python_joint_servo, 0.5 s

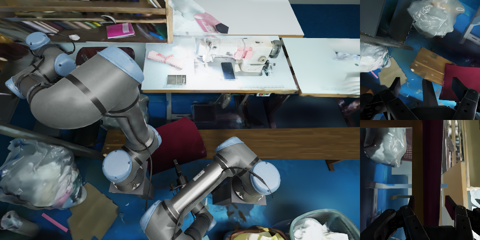R joints 44 -189 -111 -60 18 89, 179 81 -284, 90 43 0, -1 1 100, 56. L joints -35 -93 -113 -64 90 24, 378 605 211, 0 0 -100, 50 -86 0, 88. Camera -165 38 1011, 46 2 -89, 8 -100 1
right.servo_j([0.768, -3.294, -1.930, -1.056, 0.319, 1.546])
right.gripper.move(0.056)
left.servo_j([-0.606, -1.624, -1.967, -1.116, 1.574, 0.427])
left.gripper.move(0.088)

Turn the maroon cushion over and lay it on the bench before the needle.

right.servo_j([0.763, -3.290, -1.928, -1.061, 0.316, 1.554])
right.gripper.move(0.000)
